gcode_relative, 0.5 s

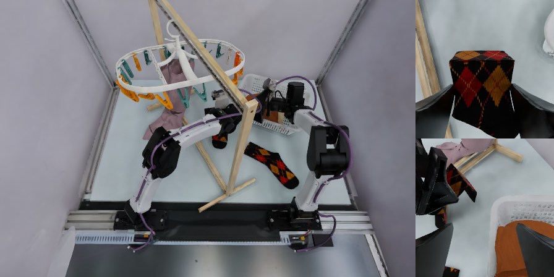R 446 -152 177, 34 92 -21, 94 -35 -2, 85. L 407 -9 123, 76 20 -62, 24 -97 -2, 74. Camera -185 19 967, 51 2 -86, 1 -100 -2

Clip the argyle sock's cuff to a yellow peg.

T2 G91 G1 X34.4 Y10.7 Z-29.6 A0.2 B0.3 C0.5 S34.2
